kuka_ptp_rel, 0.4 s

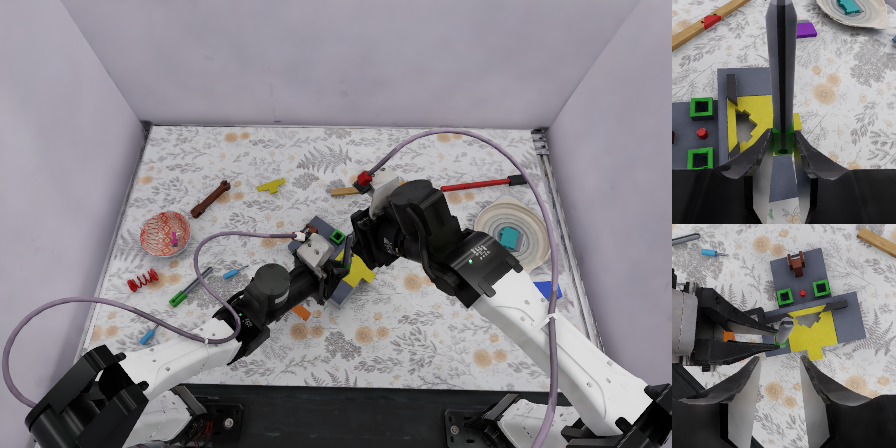R joints 39 84 82 -38 -8 6, 294 -27 265, 51 59 -63, 66 -74 -15, 31. L joints -42 81 31 37 7 -9, 287 10 148, 64 -73 -23, -71 -68 17, 16. Camera -5 10 909, 46 2 -89, 2 -100 0

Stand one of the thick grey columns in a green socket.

R: GRIP(31.3)
L: PTP_REL {A1 -0.21, A2 -0.07, A3 -0.18, A4 0.08, A5 -0.55, A6 0.01}
L: GRIP(0.0)
